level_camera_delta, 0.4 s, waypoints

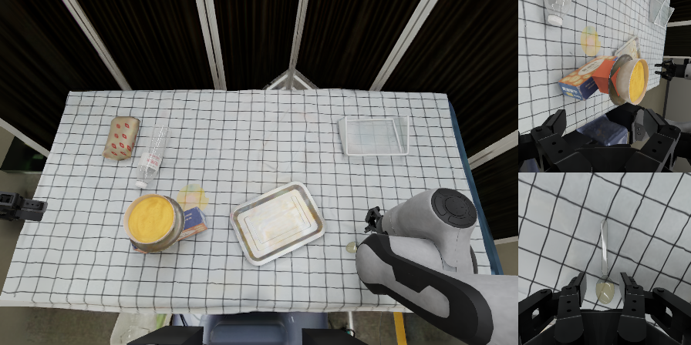R 312 756 114, 0 100 0, 35 0 -94, 38. L -450 573 139, 77 63 -1, 63 -77 2, 85. Camera 833, 1 93 37, 100 -1 0

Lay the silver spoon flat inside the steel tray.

R498558497500499500499
